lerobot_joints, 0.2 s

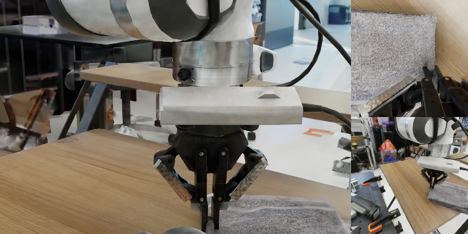R joints -12 35 6 -119 -7 155 -43, 577 -50 33, 1 2 -100, -66 75 0, 9. Camera 104 -382 312, 75 61 -26, 63 -78 0
{"j1.pos": -11.9, "j2.pos": 35.4, "j3.pos": 6.1, "j4.pos": -119.4, "j5.pos": -6.7, "j6.pos": 155.3, "j7.pos": -43.1, "grip.pos": 10}

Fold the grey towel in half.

{"j1.pos": -11.7, "j2.pos": 35.2, "j3.pos": 5.9, "j4.pos": -119.5, "j5.pos": -6.9, "j6.pos": 154.5, "j7.pos": -42.9, "grip.pos": 0}
